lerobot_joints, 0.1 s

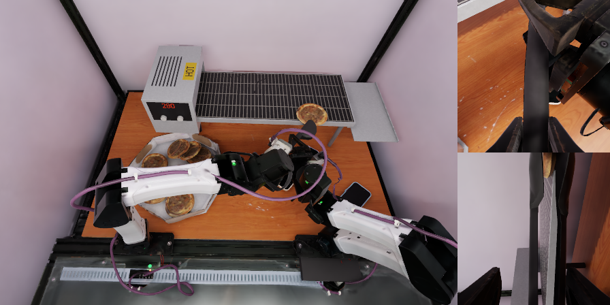R joints 40 56 9 45 32 93, 287 -181 208, 99 13 -3, -3 4 -100, 46. L joints -75 98 85 -37 -27 -28, 190 -114 226, 59 -44 -68, -60 -80 -1, 17. Camera -147 1 851, 52 2 -85, 2 -100 -2
{"right_j1.pos": 40.4, "right_j2.pos": 55.6, "right_j3.pos": 9.3, "right_j4.pos": 45.0, "right_j5.pos": 32.0, "right_j6.pos": 92.7, "right_grip.pos": 52, "left_j1.pos": -74.7, "left_j2.pos": 98.1, "left_j3.pos": 85.0, "left_j4.pos": -37.1, "left_j5.pos": -26.9, "left_j6.pos": -27.7, "left_grip.pos": 20}

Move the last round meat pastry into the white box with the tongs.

{"right_j1.pos": 40.4, "right_j2.pos": 55.6, "right_j3.pos": 9.3, "right_j4.pos": 45.0, "right_j5.pos": 32.0, "right_j6.pos": 92.6, "right_grip.pos": 45, "left_j1.pos": -74.7, "left_j2.pos": 98.1, "left_j3.pos": 85.0, "left_j4.pos": -37.0, "left_j5.pos": -26.9, "left_j6.pos": -27.7, "left_grip.pos": 14}
